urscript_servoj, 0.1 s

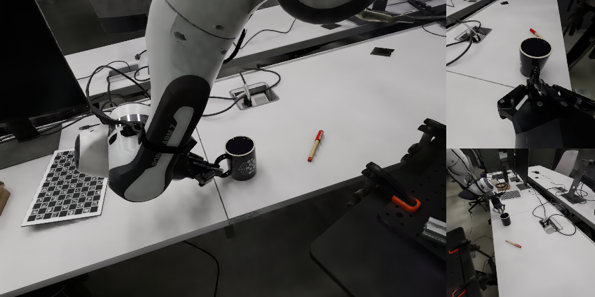R joints 36 71 6 -69 -38 97 -24, 505 257 49, -7 -76 -64, -100 9 0, 16. Camera 49 470 572, 66 -35 -67, -57 -81 -13
servoj([0.6363, 1.2447, 0.1118, -1.2046, -0.6700, 1.6889, -0.4120])
rq_move(209)

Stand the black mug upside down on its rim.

servoj([0.6342, 1.2475, 0.1139, -1.2019, -0.6665, 1.6923, -0.4179])
rq_move(152)
